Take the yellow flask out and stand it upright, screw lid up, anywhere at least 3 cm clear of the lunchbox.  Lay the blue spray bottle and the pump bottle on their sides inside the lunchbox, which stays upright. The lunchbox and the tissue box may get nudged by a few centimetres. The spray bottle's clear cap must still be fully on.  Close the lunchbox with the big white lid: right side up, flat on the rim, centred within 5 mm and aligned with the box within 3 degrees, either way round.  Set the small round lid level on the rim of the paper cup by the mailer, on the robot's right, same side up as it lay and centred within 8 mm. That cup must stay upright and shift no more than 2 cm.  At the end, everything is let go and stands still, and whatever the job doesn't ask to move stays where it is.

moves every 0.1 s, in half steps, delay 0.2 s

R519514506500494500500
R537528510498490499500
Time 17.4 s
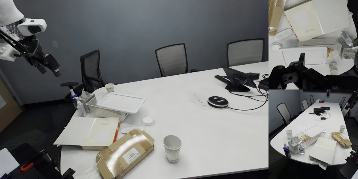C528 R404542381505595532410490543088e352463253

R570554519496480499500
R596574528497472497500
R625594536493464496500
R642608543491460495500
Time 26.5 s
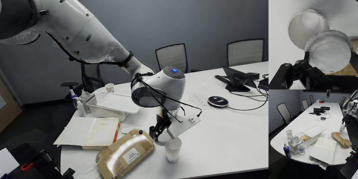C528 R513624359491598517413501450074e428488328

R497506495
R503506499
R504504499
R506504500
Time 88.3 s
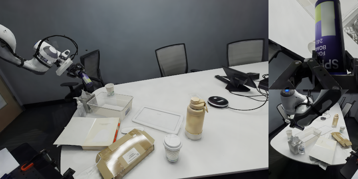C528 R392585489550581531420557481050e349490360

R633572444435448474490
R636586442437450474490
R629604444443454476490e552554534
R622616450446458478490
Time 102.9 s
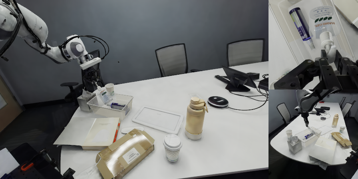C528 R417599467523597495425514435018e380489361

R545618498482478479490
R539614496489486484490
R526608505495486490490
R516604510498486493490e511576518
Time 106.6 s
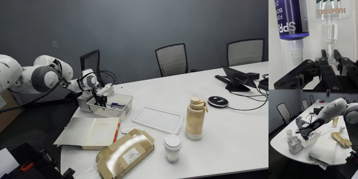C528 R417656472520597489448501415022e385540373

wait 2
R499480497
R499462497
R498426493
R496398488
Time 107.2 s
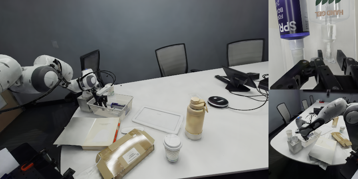C528 R417655472520597490448502415031e385538373

R496370482
R491352476
R511348455
R527352439496500505500
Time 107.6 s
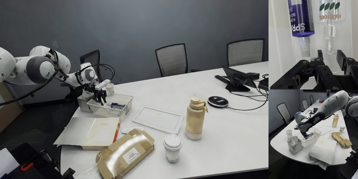C528 R418642474521597491448503415031e386528372

R571396410497500508500
R608438387498498512500
R636478373502498513506
R644500373506498515506
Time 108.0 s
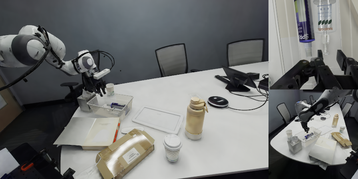C528 R424621470520597490447503415031e388509369

R641508377508498515508
R632506384509496516500
R627500393509494516505
R624496401510494514500
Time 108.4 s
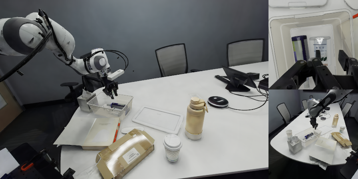C528 R450620452515598490446500416039e400499361

R624496407512494515500
R626496409512496515500
R627506412512496515505
R630512415513496513505
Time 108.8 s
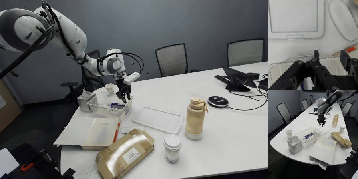C528 R473620435509599493446498416043e412496352

R624546428511494510505
R619578441511494510500
R592616466510496508500
R570642486509496505500
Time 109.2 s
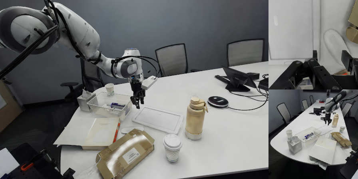C528 R494622417503600495446498416049e422498345

R546638507509496503500
R533622522508496501500
R526592528508496501500
R525566527509498499500
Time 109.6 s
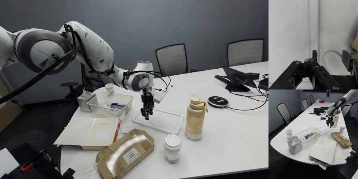C528 R504638409500600496447496415049e430510343

R523540525509498499500
R518524523509498499500
R514514520509498499500
R511510518508498501500
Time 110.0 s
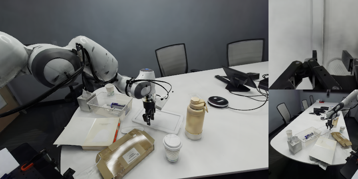C528 R506648410500600496447496415049e431519344

R509510518508498501500
R507512517506498500500
R506512513
R503510509
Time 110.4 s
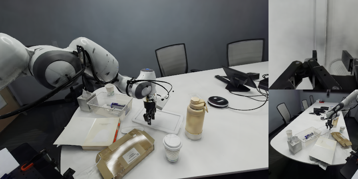C528 R507648411500600497448498415049e432521344

R503506505
hold
hold
R500496500
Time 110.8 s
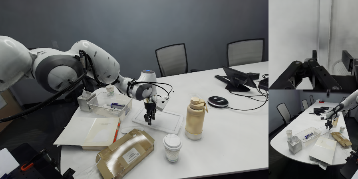C528 R507650413500600499448499415049e432523344

hold
hold
hold
R499498497
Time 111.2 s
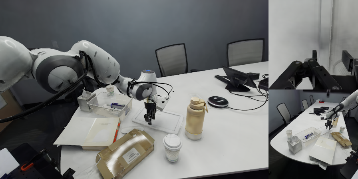C528 R507649413500600500448500415049e432523344

R499498497
R499498497
R499498497
R499498497
R499498497
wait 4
R497516501
R498536506
R498550506
R500560506
R504556506
R508548507
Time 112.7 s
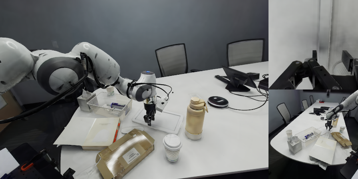C528 R506652413499600499449499414049e432525344

R512536508
R514528509
R513520511
R511516510
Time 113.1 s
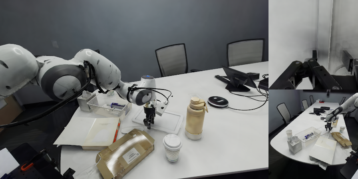C528 R505658412499600498449498414049e432530344

R512512508
R510512508
R510510508
R508510507
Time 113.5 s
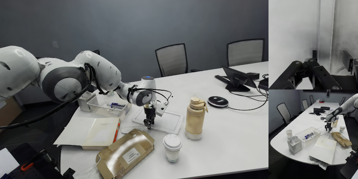C528 R506659413499600499448498414049e432531344

R509510505
R507508504
R506506502
R503506499
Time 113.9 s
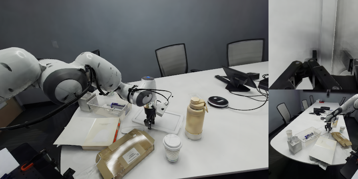C528 R506659413500600499448499414049e432532345

R499506497
R499506496
R497506495
R497504495500502500460
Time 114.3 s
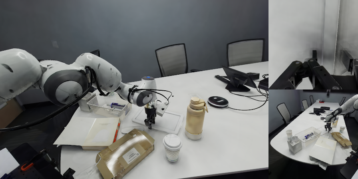C528 R507660414500600500448500414049e432533345

R497504495500502500460
R496506494500502500460
R493508489497502501464
R491510490499500504473
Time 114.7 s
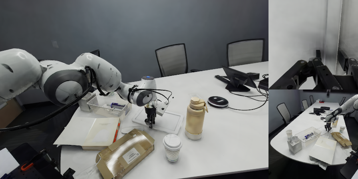C528 R508659415501600500448501415032e432533345

R491510490499500504475
R491510490499500504475
R491510490499500504475
R491510490
R491510490
R491488490
R491468490
R491426490
R491386490
R491334490
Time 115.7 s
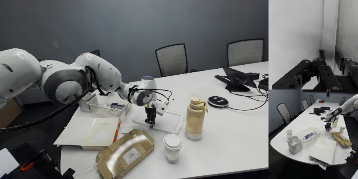C528 R508659415501600500448501415025e432532345

R487294487
R451288494
R413298502498498506490
R356356519500496506490
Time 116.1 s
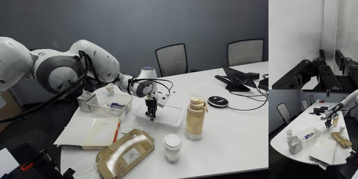C528 R510642416503600501448502415025e431521344

R314410532500496506490
R289452538501494504490
R285472542503494503490
R292474540504494501490
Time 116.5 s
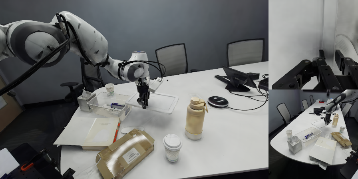C528 R496624423502600501448502414025e425503344

R302468537504494501490
R308462537504494499490
R312460538504494499490
R318460538505494497490
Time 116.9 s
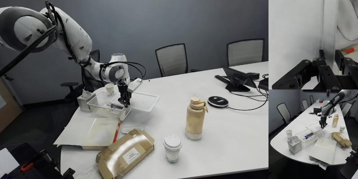C528 R467626433500600503451503413025e415494349

R325462538505494497490
R353472530504494499490
R376482524
R413488515
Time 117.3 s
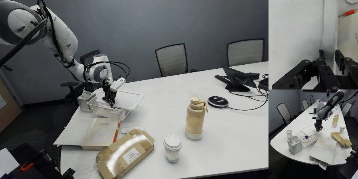C528 R440626443501600505453505412025e406490353

R438494509
R458494505
R469496504
R478492501
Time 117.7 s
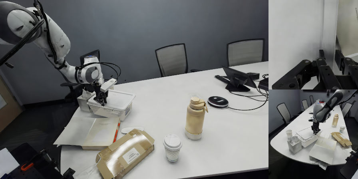C528 R427628447500600505454505412025e401490355

R485488499
R490482499
R492480499
R492478499
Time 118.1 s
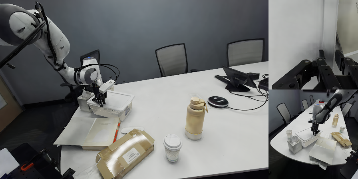C528 R424630447500600505453505412025e400491356

R492480497
R491480495
R494482494
R494486492
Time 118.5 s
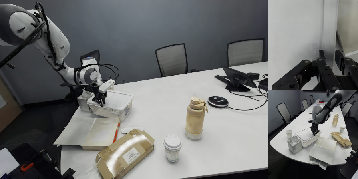C528 R424629448501600506454506411025e400490356

R496492492
R497498495
hold
R502504501
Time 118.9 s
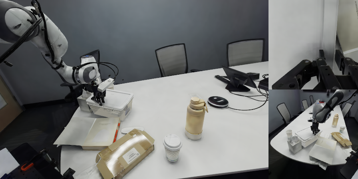C528 R423626447501600506454506411025e399488355

R501504503
R503504503
R503504503
R503504503
R503504503
R501504503
R501504503
R501504504
R501504504
R501504504
R501504504
R501502504
R501502504
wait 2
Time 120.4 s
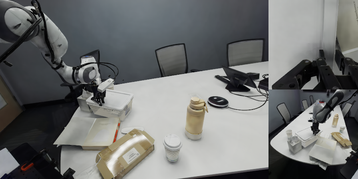C528 R423627447501600506454506411025e399488355

hold
hold
hold
hold
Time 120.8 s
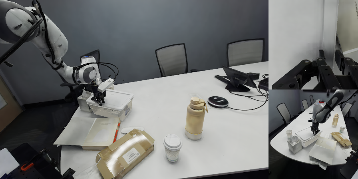C528 R423627447501600506454506411025e399489355

R501508498501498498490
R503518497503496499490
R503524497
R503530497
R503526499
R502520501
R501512504
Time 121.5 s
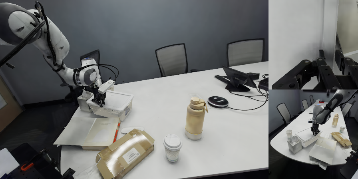C528 R423630447501600507455506411025e400490356

R499506508
R496504511
R494504513
R493504515
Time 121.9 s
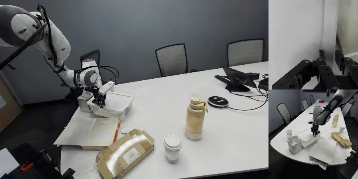C528 R423632447501600507455506411025e400492356

R492504516
R492504516
R492504516
R493504515
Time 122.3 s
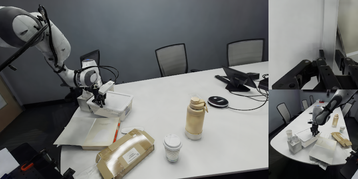C528 R423632448501600508455507411025e400492357

R494506511496500501490
R494506511494500500490
R495508509492500499490
R495508509492502499490
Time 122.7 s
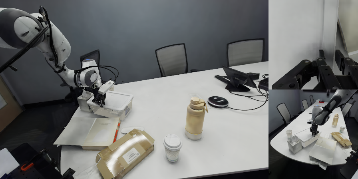C528 R422632450501600507456507411025e400493358

R495510509490502499490
R496510507490500499490
R496510505490500499490
R496508505492500497490
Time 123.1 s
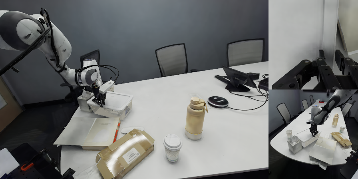C528 R422632450500600504455504411025e400495358

R496506505
R497506503
R497506501
R497504501
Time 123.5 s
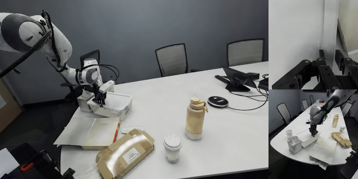C528 R422633451500600501455501411025e400496359

R498504499
R499504497
R499504496
R499504496
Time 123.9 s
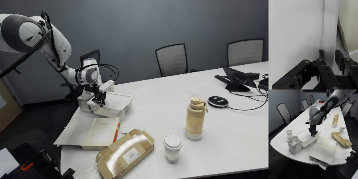C528 R422633451501600501456501410025e399496360

R499504496
R499504496
R499504496
R499504496
R499504496
R499504496
R501504496499500502517
R502506494499500502517
R502506494499500502517
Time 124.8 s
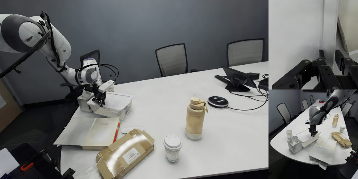C528 R422633451501600500456501410025e398496360

R503504499500500500510
R502504501
R504502501
hold
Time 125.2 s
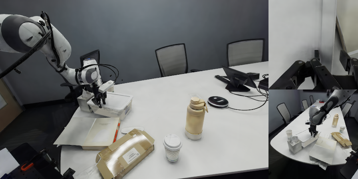C528 R422633451501600499456500410042e398496360

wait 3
R504482501
R504462501
R501426496502500501505
R498392493502500501505
R488354479502500501520
R479332463502500501517
R468336451501500503526
